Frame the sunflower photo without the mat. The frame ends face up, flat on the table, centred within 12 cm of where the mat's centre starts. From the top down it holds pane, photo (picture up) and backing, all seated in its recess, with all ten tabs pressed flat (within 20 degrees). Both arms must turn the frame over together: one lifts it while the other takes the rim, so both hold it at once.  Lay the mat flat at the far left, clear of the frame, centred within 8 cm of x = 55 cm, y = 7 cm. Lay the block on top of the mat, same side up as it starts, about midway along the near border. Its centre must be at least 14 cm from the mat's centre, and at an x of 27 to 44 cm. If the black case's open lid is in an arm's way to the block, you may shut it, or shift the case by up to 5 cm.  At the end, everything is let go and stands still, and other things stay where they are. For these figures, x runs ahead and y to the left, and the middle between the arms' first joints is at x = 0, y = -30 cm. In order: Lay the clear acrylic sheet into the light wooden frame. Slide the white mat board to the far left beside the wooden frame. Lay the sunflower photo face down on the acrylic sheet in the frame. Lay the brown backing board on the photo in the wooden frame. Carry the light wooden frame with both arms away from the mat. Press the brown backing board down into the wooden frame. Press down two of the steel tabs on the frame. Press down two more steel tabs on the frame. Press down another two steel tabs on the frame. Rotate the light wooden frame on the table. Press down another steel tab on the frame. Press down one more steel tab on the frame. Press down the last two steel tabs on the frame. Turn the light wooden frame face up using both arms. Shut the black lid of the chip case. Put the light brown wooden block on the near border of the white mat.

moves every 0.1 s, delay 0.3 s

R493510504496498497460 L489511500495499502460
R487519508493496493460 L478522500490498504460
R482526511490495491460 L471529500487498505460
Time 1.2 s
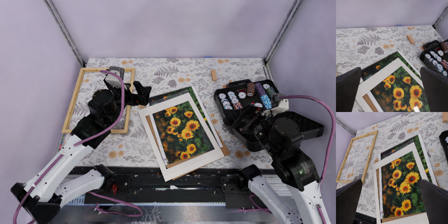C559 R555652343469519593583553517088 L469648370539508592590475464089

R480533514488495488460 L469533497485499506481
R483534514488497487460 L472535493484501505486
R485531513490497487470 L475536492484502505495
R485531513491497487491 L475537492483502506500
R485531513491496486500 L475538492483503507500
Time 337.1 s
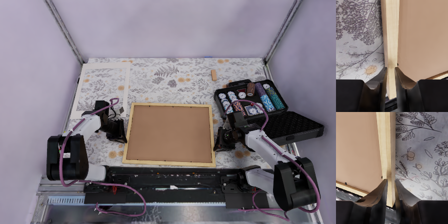C559 R551731336464591521592538495012 L442731346539591515592461495012

R499506501 L500507504
R499507501 L500508504
R499507500 L500508504
R500507499 L500507504
R500507498 L500507504
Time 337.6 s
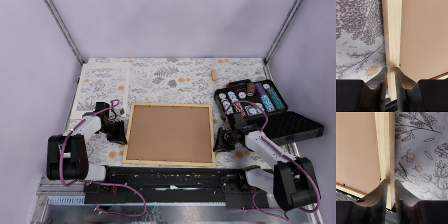C559 R551731336463590523592538496012 L441732346539591515592462494012

R501507498 L500507504
R501507498 L500507504
R501507498 L500507504
R501507498 L500507504
R501507498 L500507504
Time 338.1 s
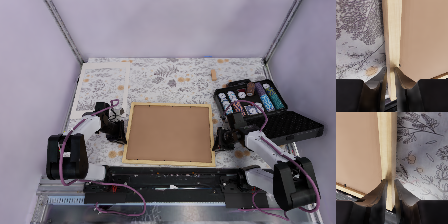C559 R550731337463590523592539496012 L441732346539591515592461494012

R501507498 L500507504
R501507498 L500507504
R501507498 L500507504
R501507498 L500502504
R501507498 L500497504
R501507498 L500497505
R501507498 L499497507
R501507498 L499499507
R501507498 L499501507
R501507498 L500502506
R501507498 L500504506
R501507498 L500505506
R501507498 L500507506
R501507498 L500507506
R501507498 L500507506
R501507498 L500507506
R501507498 L499507506
R501507498 L499507507
R501507498 L499507507
R501507498 L499507507
R501507498 L499507506
R501507498 L499507506
R501507498 L499507507
R494502499 L508503503
R486498499 L516500500
R480495501 L522498499
R477492502 L526496497
R478493501498500503500 L525498497499499497500
R478493502498500506500 L525499497498498493500
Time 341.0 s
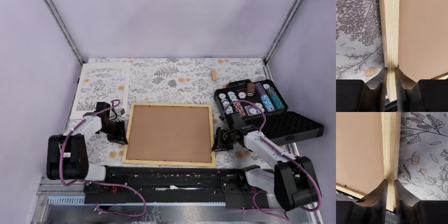C559 R549731337466591524594535498012 L442732346536592515593465492013

R478495501498500509505 L525500497498499490505
R478498501498500509505 L525502496498499490505
R480499500499500510506 L523504496498500490505
R482501499499499509500 L521505496498500490500
R485503499498498508500 L519504497497501491500
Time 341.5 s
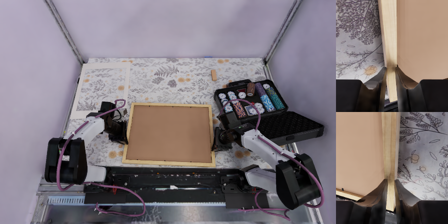C559 R549731337472593524595530496015 L443732346530594517595471493017

R487505499497497507500 L518505497496501492500
R487506499494497502500 L517506499494502498500
R488506500492496497500 L516506500491503503500
R491508501489495491500 L513505502490504509500
R494510501489495487500 L510507503490503513500
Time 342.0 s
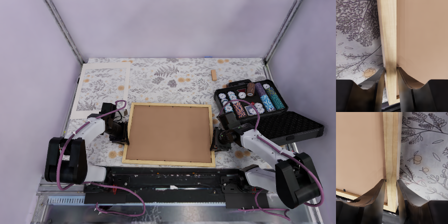C559 R548731337471593523595530496020 L443734345530594516595471493020

R496510501490497486500 L508507503492502514500
R498509501492498485500 L507508504493500515500
R499509501494499487500 L506508505495499513500
R500500500500500500507 L500500500500500500500
R500500500 L500500500500500500500
